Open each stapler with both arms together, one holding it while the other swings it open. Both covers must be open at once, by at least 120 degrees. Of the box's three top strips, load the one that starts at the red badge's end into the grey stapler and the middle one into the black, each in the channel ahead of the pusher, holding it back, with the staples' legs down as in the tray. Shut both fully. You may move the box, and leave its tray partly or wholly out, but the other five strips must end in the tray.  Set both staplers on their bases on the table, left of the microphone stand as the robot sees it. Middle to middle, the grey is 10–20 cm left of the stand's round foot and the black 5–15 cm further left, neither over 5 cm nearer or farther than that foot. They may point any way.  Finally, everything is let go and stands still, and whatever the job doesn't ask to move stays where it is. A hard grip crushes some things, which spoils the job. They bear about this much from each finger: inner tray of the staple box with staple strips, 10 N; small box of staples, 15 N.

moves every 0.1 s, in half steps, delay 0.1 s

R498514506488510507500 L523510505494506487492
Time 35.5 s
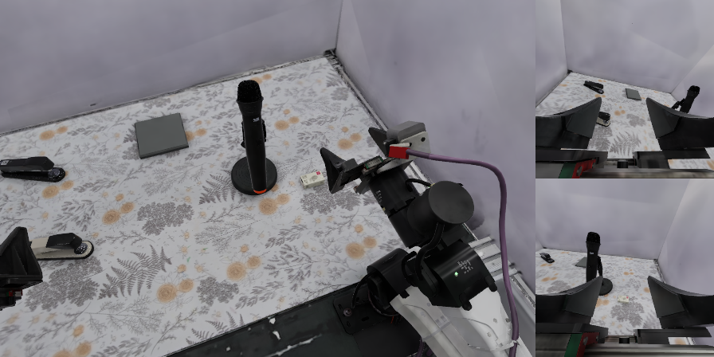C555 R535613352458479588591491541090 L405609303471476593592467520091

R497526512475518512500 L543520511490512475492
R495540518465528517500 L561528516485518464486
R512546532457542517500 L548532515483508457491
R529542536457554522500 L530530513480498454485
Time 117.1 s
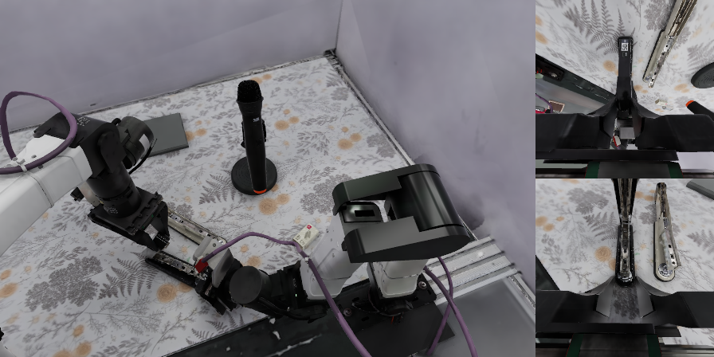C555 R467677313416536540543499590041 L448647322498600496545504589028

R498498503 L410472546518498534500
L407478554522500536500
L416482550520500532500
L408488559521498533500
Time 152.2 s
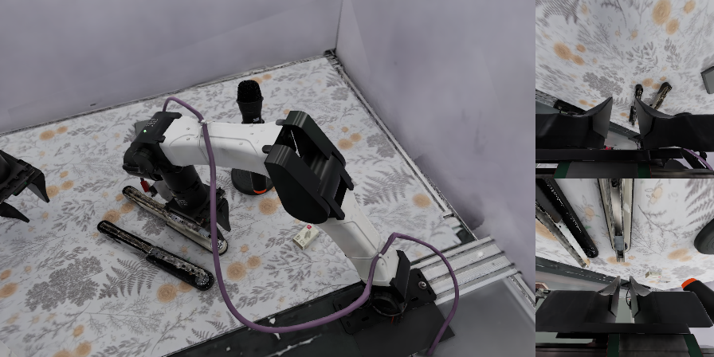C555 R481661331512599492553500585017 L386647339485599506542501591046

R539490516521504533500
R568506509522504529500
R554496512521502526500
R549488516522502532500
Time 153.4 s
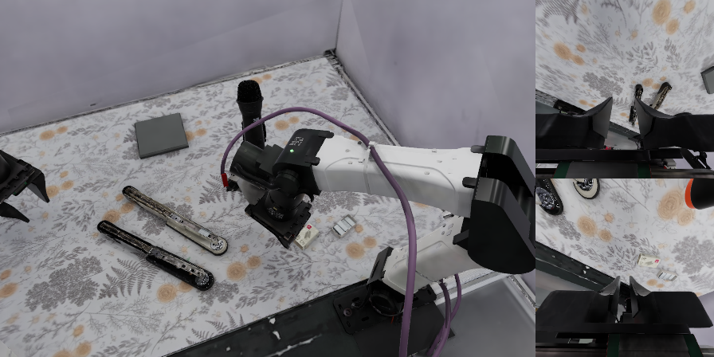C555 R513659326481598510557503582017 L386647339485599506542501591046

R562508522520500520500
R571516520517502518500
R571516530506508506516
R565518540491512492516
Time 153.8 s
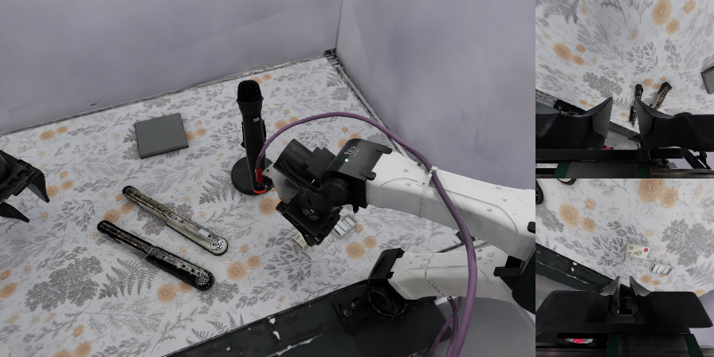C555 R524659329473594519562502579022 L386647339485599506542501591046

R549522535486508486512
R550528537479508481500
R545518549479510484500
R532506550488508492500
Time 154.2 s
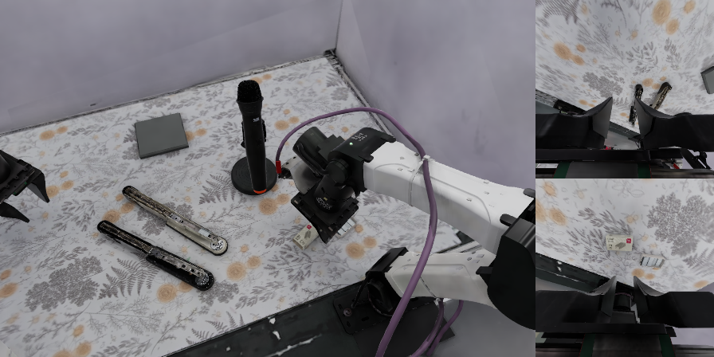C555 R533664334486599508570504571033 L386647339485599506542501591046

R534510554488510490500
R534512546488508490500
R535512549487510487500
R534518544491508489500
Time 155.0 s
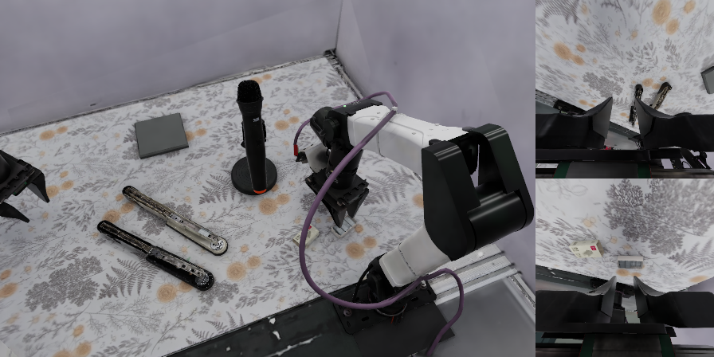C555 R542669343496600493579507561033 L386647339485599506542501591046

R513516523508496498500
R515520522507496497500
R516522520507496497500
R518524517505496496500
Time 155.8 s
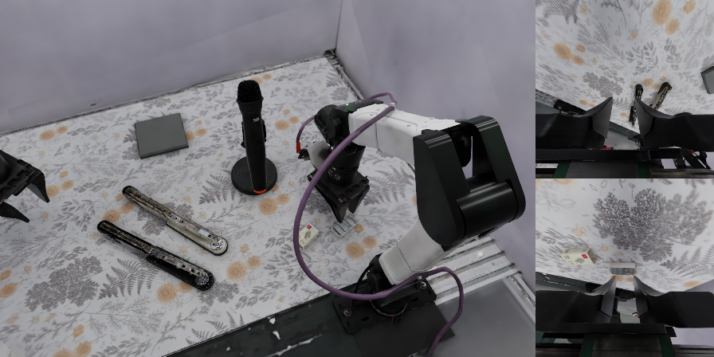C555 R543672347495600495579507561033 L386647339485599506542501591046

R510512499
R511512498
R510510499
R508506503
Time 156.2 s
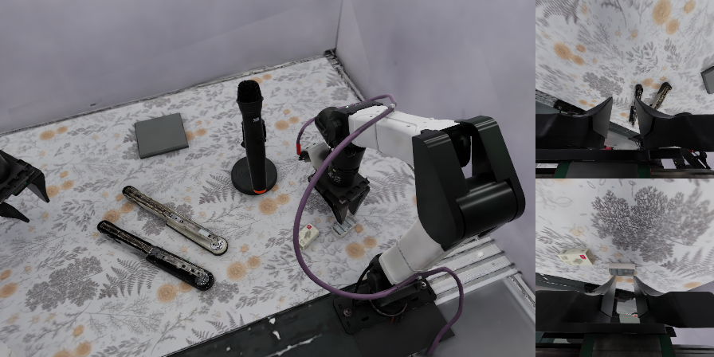C555 R543673347496600495578506562033 L386647339485599506542501591046

R504502505
hold
hold
hold
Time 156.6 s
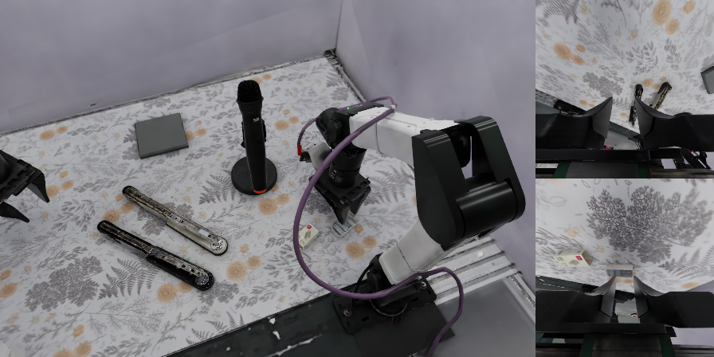C555 R544673347497600496578505562033 L386647339485599506542501591046

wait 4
R504504493500506500500
R506510492500510500500
R508512491500514500500
R504506498504512501500
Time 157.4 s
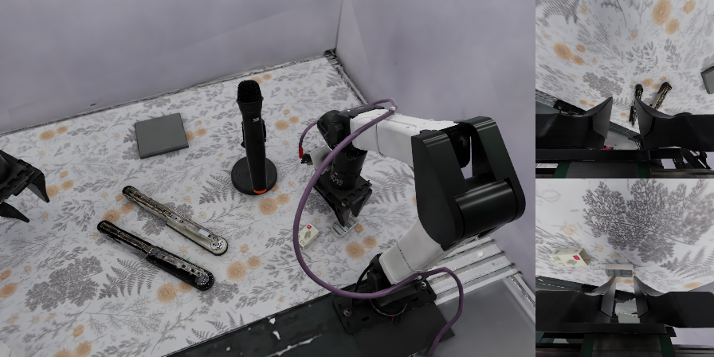C555 R545675346497600495579506561033 L386647339485599506542501591046

R499500504506510502500
R497502505506508502500
R496504507506508502500
R497508505504506501500
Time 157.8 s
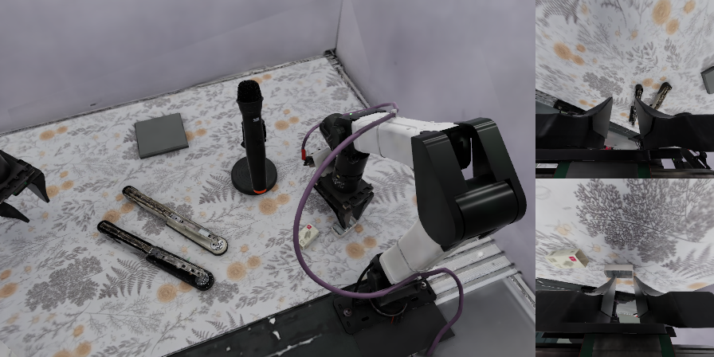C555 R546676345497600495580505559033 L386647339485599506542501591046

R497510505504506501500
R496506507504506501500
R497504505502506501500
R497504505
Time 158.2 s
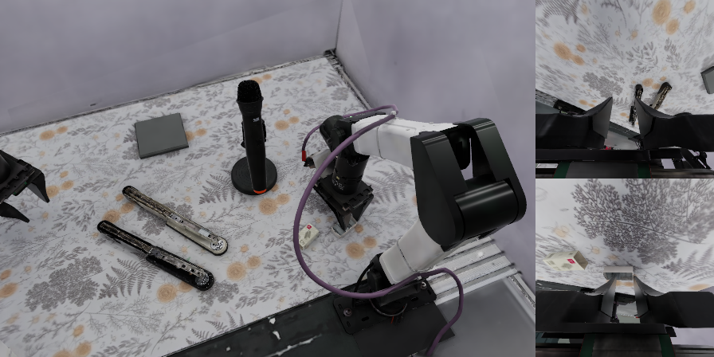C555 R546677345497600496581505559033 L386647339485599506542501591046

R497504505
R497504505
R497504505
R497504505
R497504505
R497504505
R497504505
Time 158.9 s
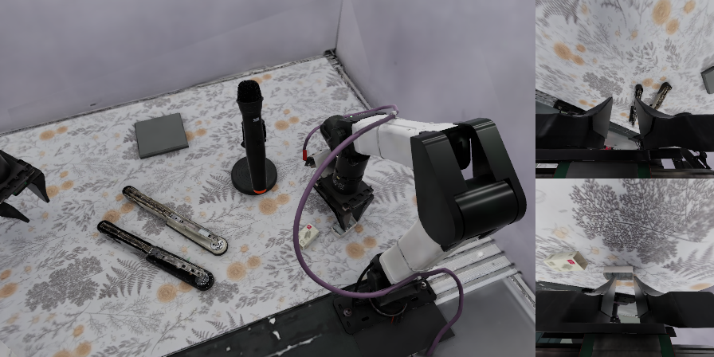C555 R546677345497600496582505557033 L386647339485599506542501591046

R497502505
R497502505
R497502505
R497502505503500499490
R497502505503500499490
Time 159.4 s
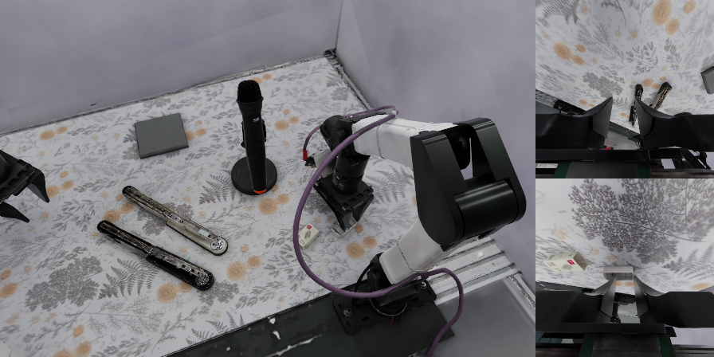C555 R546677345497600495582505557033 L386647339485599506542501591046

R497502505503498499492
R495502504
R495502504
R495502504
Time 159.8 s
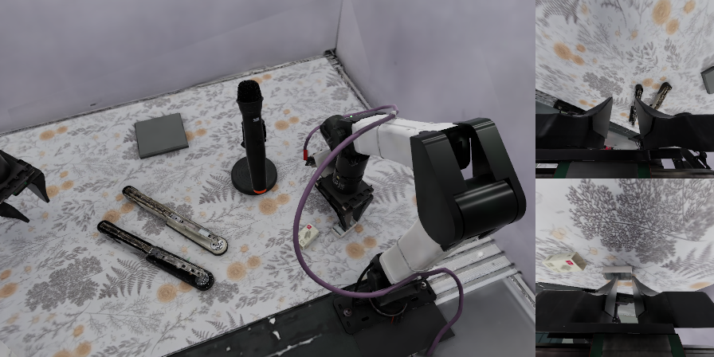C555 R546677346498600496582504557027 L386647339485599506542501591046

R495502504501498503507
R493502503
R493480503
R493458503
R493458503
R494460501
R496466495
R498470489499498502514
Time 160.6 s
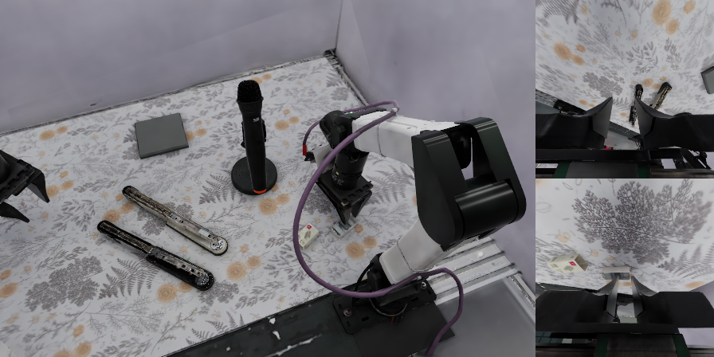C555 R546676348498600498582503557025 L386647339485599506542501591046

R494474487
R491476485501498498496
R489482481502498497487
R488490478501498496489
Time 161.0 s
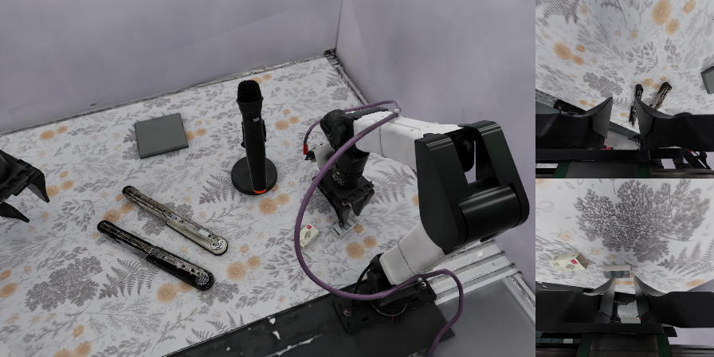C555 R545674347497600499583503556030 L386647339485599506542501591046

R494492477499498494500
R501494477497500493500
R507494478496500495500
R509494479496498495500
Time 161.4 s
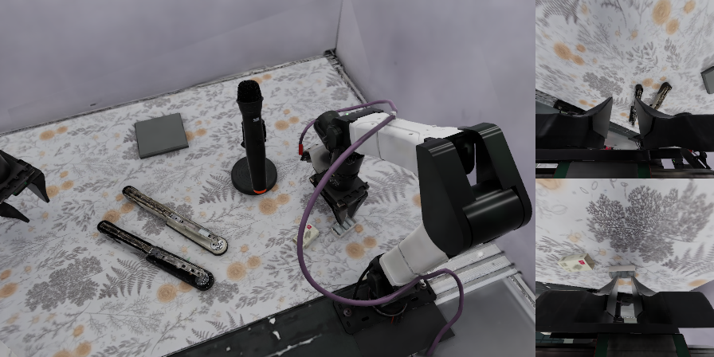C555 R543674346497600500583502556025 L386647339485599506542501591046

R508494481496498495500
R508494481496498495500
R508494481496498495500
R507496486496498495500
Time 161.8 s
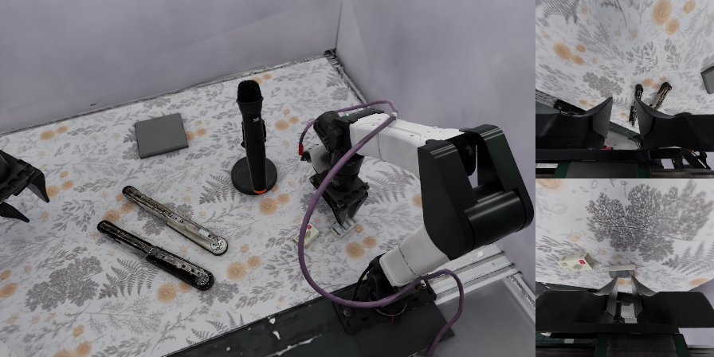C555 R543673346498600501583501556025 L386647339485599506542501591046

R505498489
R503500495
hold
hold
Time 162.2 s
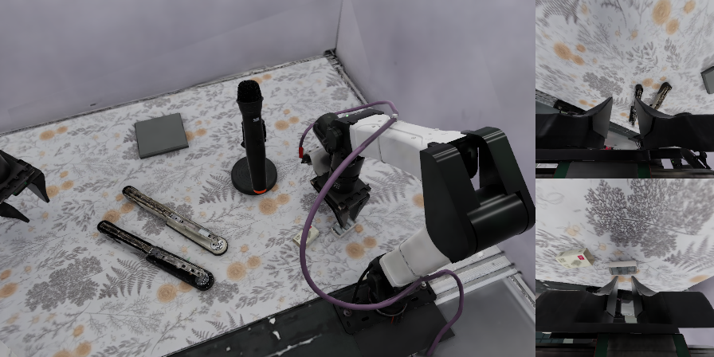C555 R544673344500600499582501557025 L386647339485599506542501591046

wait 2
R499506502500500500493
R499510502500500500493
R500514500500500500495
R499518502
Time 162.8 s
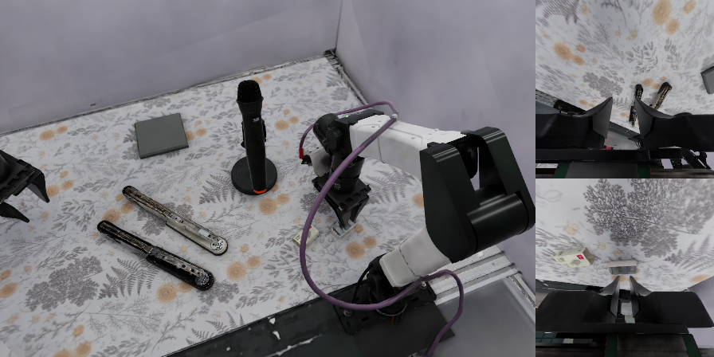C555 R544674343500600499582501557018 L386647339485599506542501591046

R497514505
R496510507
R497508508
R496508507
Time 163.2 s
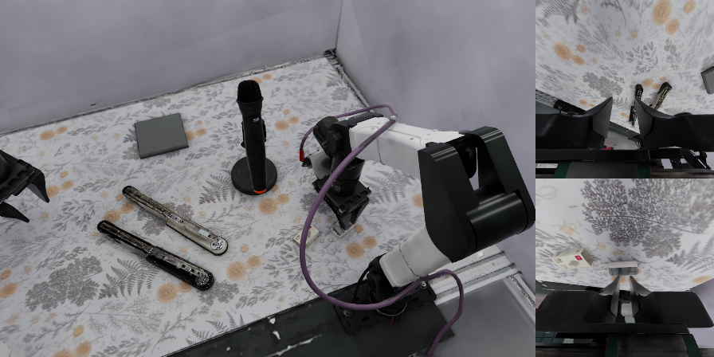C555 R544675343500600499582501557018 L386647339485599506542501591046

R497508505
R498506506
R499506504
R499504504
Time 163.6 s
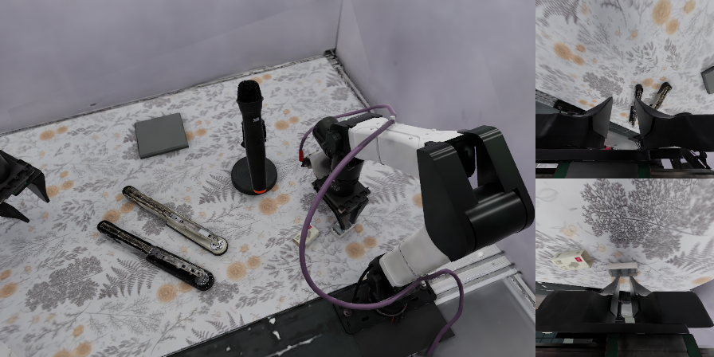C555 R544675344500600499582501557018 L386647339485599506542501591046

hold
hold
hold
hold
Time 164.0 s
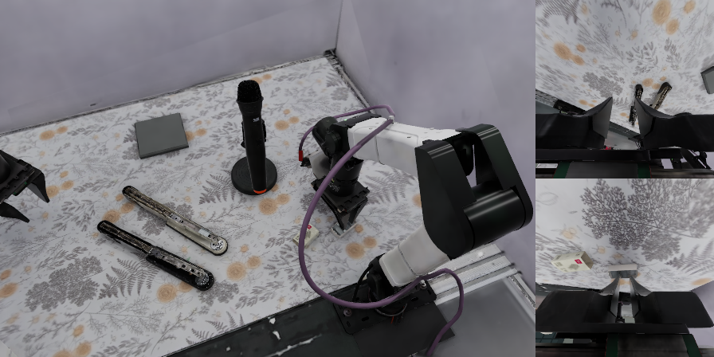C555 R544676344500600499582501557018 L386647339485599506542501591046

hold
R501502498
R501506498
R500510500
R500512500
R499510502
R499506502
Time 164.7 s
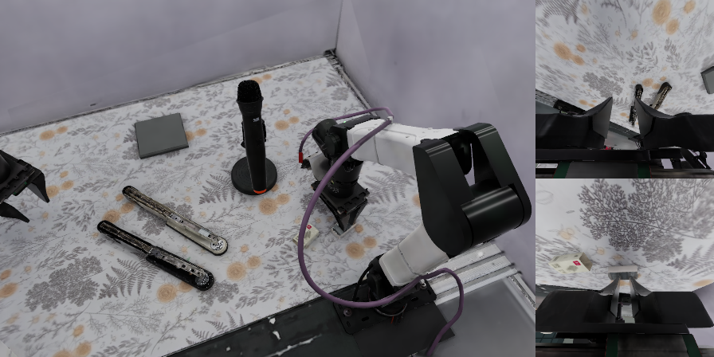C555 R544677344500600499582501557018 L386647339485599506542501591046

hold
hold
hold
hold
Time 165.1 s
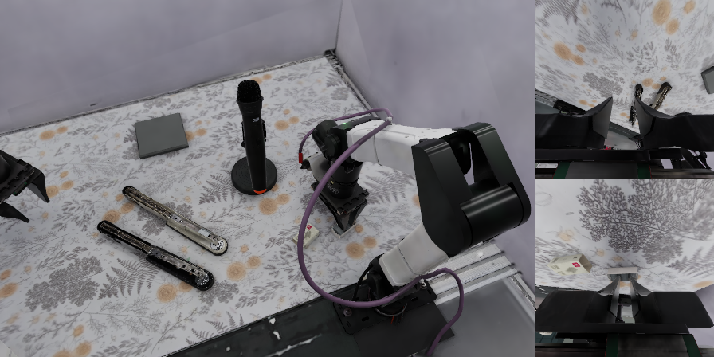C555 R544677344500600499582501557018 L386647339485599506542501591046

hold
R500500500500500500495
R500500500499500502495
R500500500499500502493
R500500500500500500495
hold
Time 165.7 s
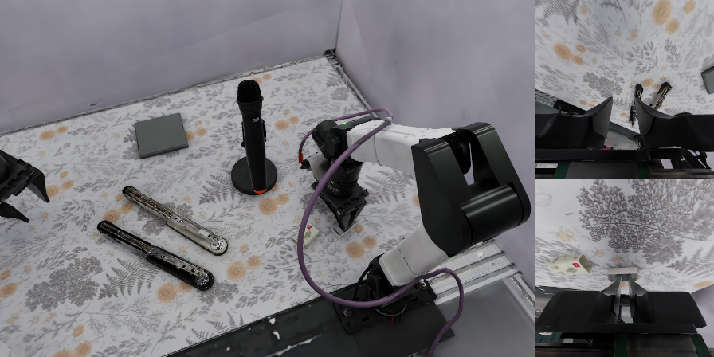C555 R544677344500600499582501557012 L386647339485599506542501591046

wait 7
R500488500
R500478500
R500468500
R498458503
R492434504505498503500
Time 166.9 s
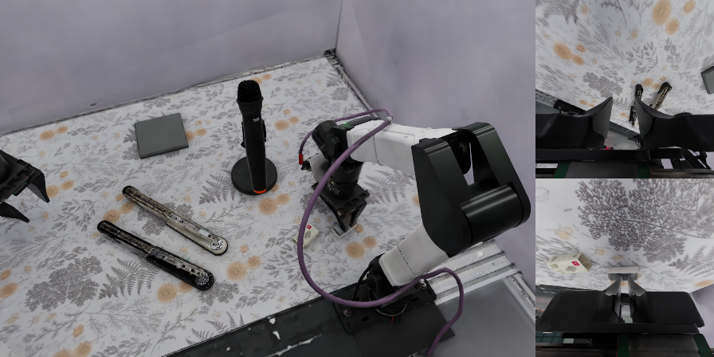C555 R544677343501600497582501557012 L386647339485599506542501591046

R486416503508496506500
R466422482514484514500
R448436459520474520500
R436452441524468525500
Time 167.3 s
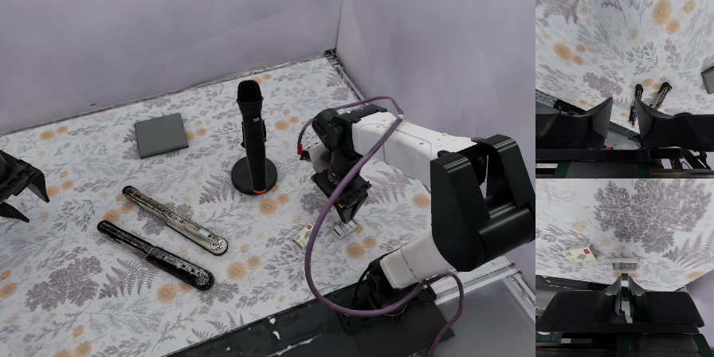C555 R541667343497600505578499562012 L386647339485599506542501591046

R431464430522468529500
R429474429519470529500
R426478434519470529500
R445486456513482523500
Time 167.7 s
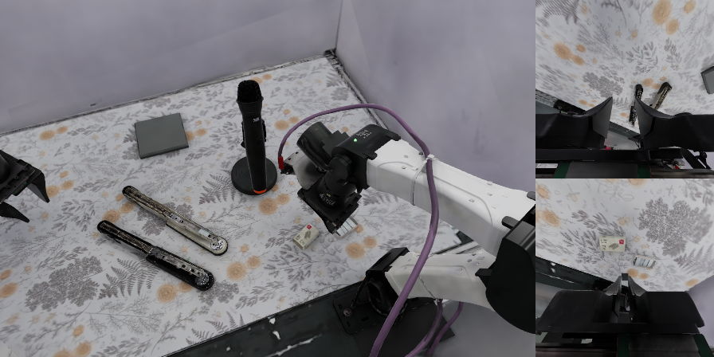C555 R531662332482597516563499578012 L386647339485599506542501591046

R436488470510488518500
R425488479507494512500
R424490481506492509500
R412488488502496504500
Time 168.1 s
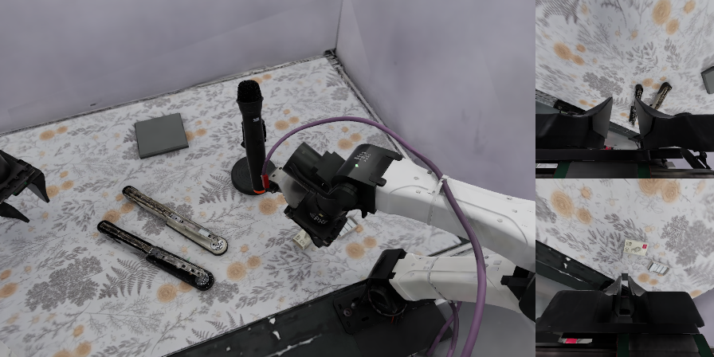C555 R524662326475596516555501584012 L386647339485599506542501591046

R403480501502502501500
R389474506501504498500
R382476501500502500500
R386480499499502497500
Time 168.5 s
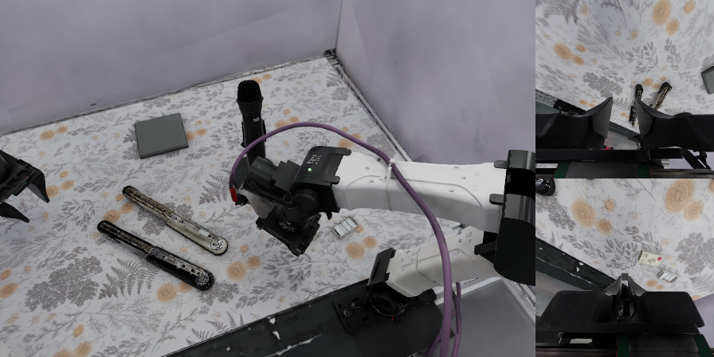C555 R510663323483598510551500586012 L386647339485599506542501591046

R388482498499502497500
R415482499500502500500
R420484498499500497500
R422484494497500493500
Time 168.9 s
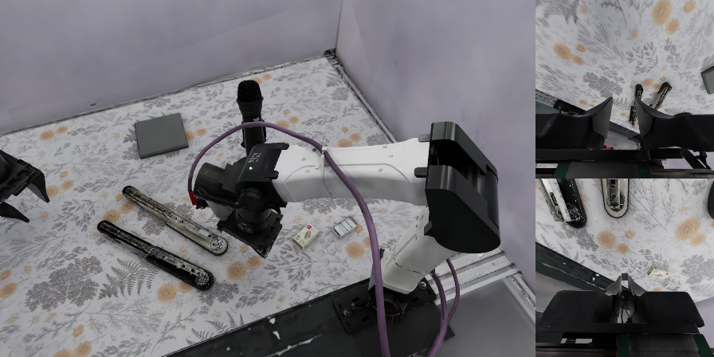C555 R497663322486599508550500587012 L386647339485599506542501591046

R403484491494498491500
R425488491496498492500
R432488486494498491500
R433484482492498490500
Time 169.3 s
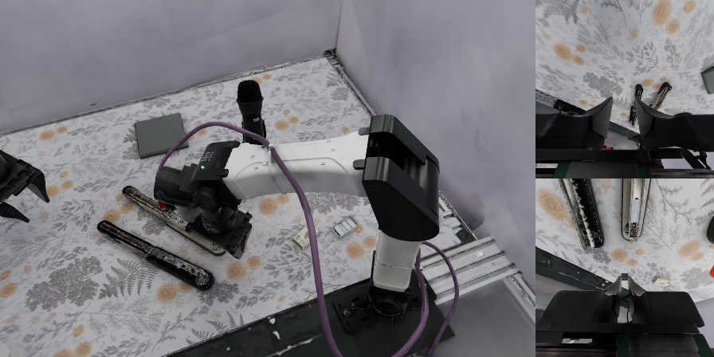C555 R484663321492600506548499588012 L386647339485599506542501591046

R415484480492496487500
R431490481492496490500
R446494481490498486500
R460492481488498485500
